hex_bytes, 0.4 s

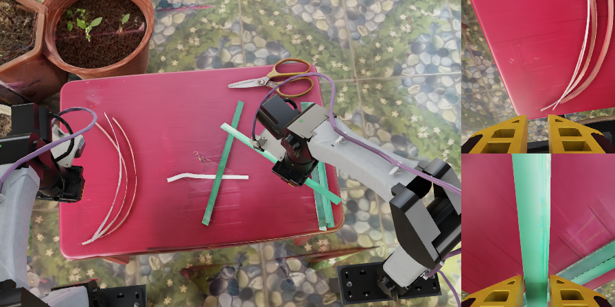R 139 958 257, 3 100 -4, 59 1 80, 14. L -317 882 198, 0 100 0, 100 0 -10, 11. Camera 1013, 0 95 30, 100 0 0

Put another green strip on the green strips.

7028C580E803804B9AFFF800800800800800800E43
